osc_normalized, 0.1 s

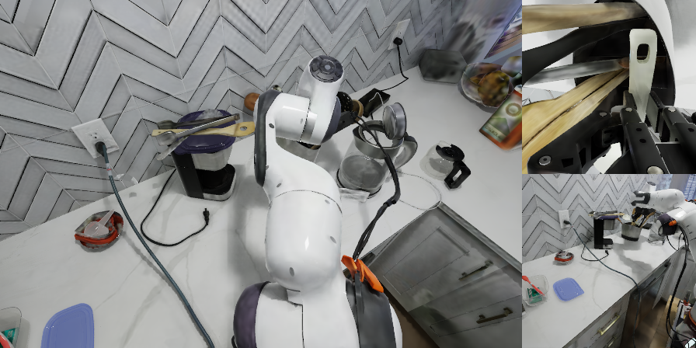R 655 -592 195, 38 -31 -87, 21 95 -24, 18. Camera 230 -74 761, 48 -40 -78, -64 -77 0

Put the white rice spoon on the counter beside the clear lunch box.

[-0.002, 0.001, 0.002, 0.000, 0.000, 0.000, 1.00]
